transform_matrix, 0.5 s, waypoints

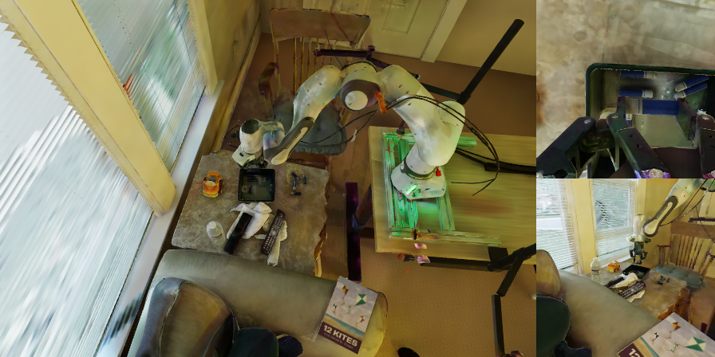R 665 -40 94, 1 0 -100, -99 -10 -1, 50. Camera 519 729 1494, 5 -46 -89, -100 -10 0
matrix: 0.103 -0.995 0.012 0.665 -0.995 -0.103 -0.004 -0.040 0.005 -0.011 -1.000 0.094; gripper: 0.050

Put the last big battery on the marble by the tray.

matrix: 0.091 -0.996 -0.006 0.658 -0.996 -0.091 0.005 -0.039 -0.006 0.005 -1.000 0.106; gripper: 0.010
